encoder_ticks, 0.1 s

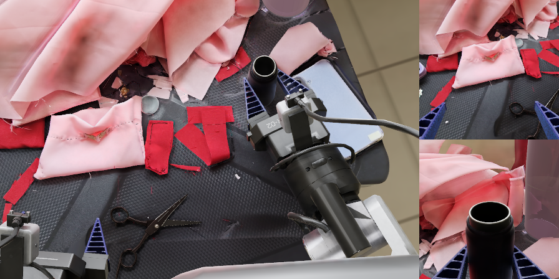R joints 1 -9 20 -84 17 -9 -71, 447 -87 106, 92 37 -16, 38 -93 3, 45. L joints 50 18 -13 -142 9 29 92, 237 217 150, 80 -12 -59, -15 -99 0, 103. Camera 148 13 932, 24 -2 -97, -7 -100 0
2062,1945,2276,1095,2242,1948,1245,45,2621,2253,1905,434,2155,2378,3100,103

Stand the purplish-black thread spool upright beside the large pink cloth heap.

2063,1968,2256,1130,2243,1910,1234,0,2621,2253,1905,434,2155,2378,3100,103
